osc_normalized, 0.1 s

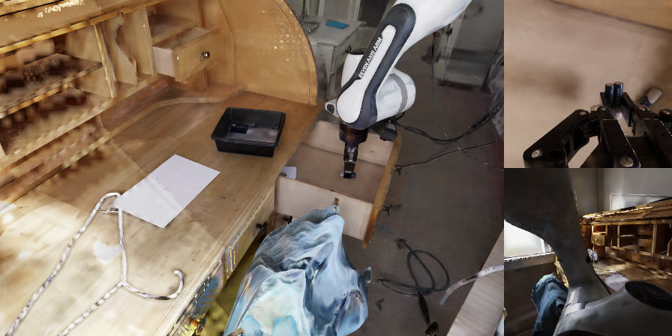R 507 -161 -101, -4 -2 -100, -50 87 1, 19. Camera 148 613 525, 55 -58 -60, -73 -69 0

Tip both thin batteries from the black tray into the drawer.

[0.000, -0.001, -0.030, 0.002, -0.006, -0.002, 0.99]
